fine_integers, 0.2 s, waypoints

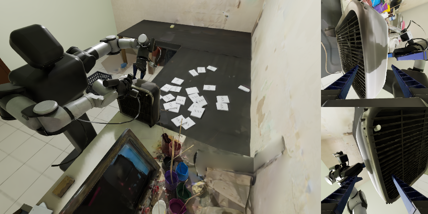R 314 284 360, 0 88 -48, -25 -46 -85, 103. L 303 366 357, 20 -76 -63, 1 -64 77, 103. Camera 845 -381 969, -31 64 -70, 90 43 -1
31407,28354,36025,-20573,2593,1469,10340,30294,36568,35664,22522,1216,2157,10340

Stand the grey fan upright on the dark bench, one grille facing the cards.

31527,28298,35877,-20585,2593,1404,10340,30291,36332,35347,22498,1221,2155,10340
